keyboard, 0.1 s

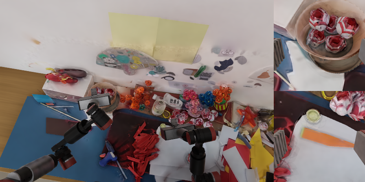R 192 1082 347, -7 91 41, 98 -1 18, 61. L -189 1037 495, -11 82 57, 98 -1 20, 70. Camera 1258, 1 89 46, 100 -2 0

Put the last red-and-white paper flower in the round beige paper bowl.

esc
